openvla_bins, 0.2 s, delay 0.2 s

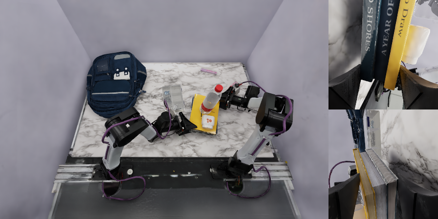R 311 -56 934, -81 -32 49, 31 46 83, 61. L 154 103 858, 91 -13 40, 29 -48 -83, 59. Camera 853, 0 -49 -87

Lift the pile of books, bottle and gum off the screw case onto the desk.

128 129 130 129 127 128 66 128 129 130 129 128 128 59
